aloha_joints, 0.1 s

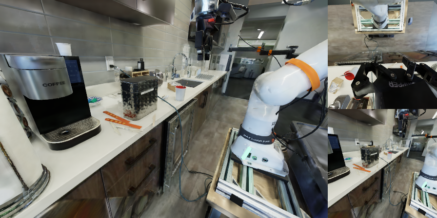R joints 3 -46 4 -136 3 83 6, 270 44 338, -14 0 -99, 2 100 -1, 88. Camera 90 635 354, 49 -77 -40, -83 -55 5
[0.049, -0.810, 0.067, -2.367, 0.046, 1.455, 0.098, 1.00]

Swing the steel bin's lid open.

[0.052, -0.809, 0.081, -2.375, 0.051, 1.503, 0.110, 1.00]
